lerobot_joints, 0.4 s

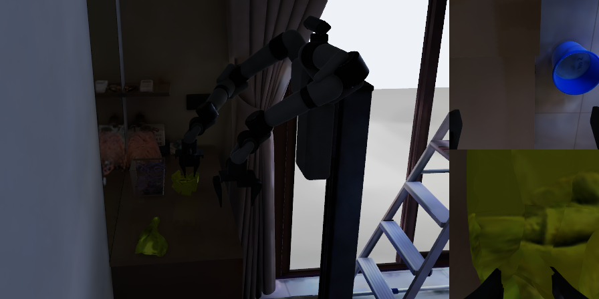R joints -52 24 -71 -98 -8 65 -60, 432 -34 91, 1 1 -100, 100 -4 1, 28. L joints -57 94 -75 -123 -3 19 -55, 309 357 162, 2 1 -100, -100 -1 -2, 89. Camera 489 1737 836, -10 -93 -34, -99 10 0
{"right_j1.pos": -52.4, "right_j2.pos": 24.0, "right_j3.pos": -71.2, "right_j4.pos": -98.0, "right_j5.pos": -8.4, "right_j6.pos": 65.0, "right_j7.pos": -59.7, "right_grip.pos": 31, "left_j1.pos": -56.9, "left_j2.pos": 93.9, "left_j3.pos": -74.5, "left_j4.pos": -122.5, "left_j5.pos": -3.4, "left_j6.pos": 19.2, "left_j7.pos": -54.6, "left_grip.pos": 99}

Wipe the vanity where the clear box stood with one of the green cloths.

{"right_j1.pos": -51.5, "right_j2.pos": 13.2, "right_j3.pos": -71.8, "right_j4.pos": -89.3, "right_j5.pos": -10.3, "right_j6.pos": 67.4, "right_j7.pos": -61.0, "right_grip.pos": 28, "left_j1.pos": -56.9, "left_j2.pos": 93.9, "left_j3.pos": -74.5, "left_j4.pos": -122.5, "left_j5.pos": -3.4, "left_j6.pos": 19.2, "left_j7.pos": -54.6, "left_grip.pos": 99}
